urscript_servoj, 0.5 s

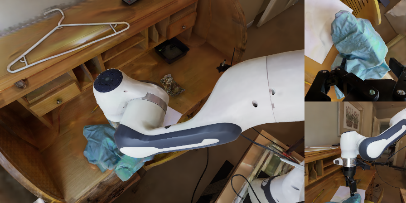R joints 7 12 18 -112 -5 122 -14, 538 236 388, -3 -3 -100, -67 75 0, 81. Camera 308 364 1054, 35 -38 -86, -74 -67 0
servoj([0.1149, 0.2166, 0.3182, -1.9581, -0.0932, 2.1305, -0.2361])
rq_move(8)

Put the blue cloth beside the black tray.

servoj([0.1444, 0.1811, 0.3359, -1.9726, -0.0749, 2.1417, -0.1281])
